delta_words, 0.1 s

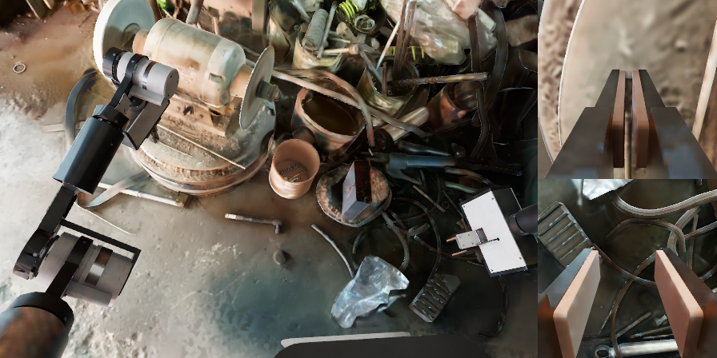R 427 728 151, -12 99 -2, -22 -1 98, 27. L -249 812 435, -3 100 4, 44 -2 90, 3. Camera 950, 5 93 38, 100 -5 0

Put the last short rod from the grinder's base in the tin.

R right 0 tipaway 0 close 1 L right 0 close 3
